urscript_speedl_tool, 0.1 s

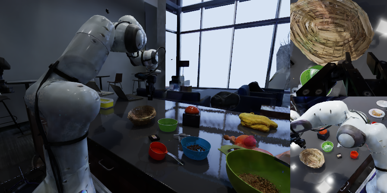R 31 225 980, -8 97 -24, 37 25 89, 35. Camera 370, 0 21 98, 100 2 0

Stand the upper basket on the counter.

speedl(in_tool([0.026, 0.007, -0.005, 0.00, 0.00, 0.00]), a=5)
rq_move(155)
